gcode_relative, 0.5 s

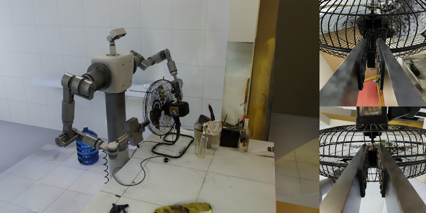R 263 -54 243, 34 92 18, 19 12 -97, 9. L 336 372 310, 16 -98 -9, 19 11 -98, 10. Camera 941 -1678 998, -32 88 -34, 94 34 0

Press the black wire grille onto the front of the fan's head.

T1 G91 G1 X-0.3 Y0.4 Z0.6 A-0.1 B-0.3 C0.3 S0.0
T2 G91 G1 X-3.0 Y1.2 Z0.4 A-0.4 B0.5 C-0.1 S0.0
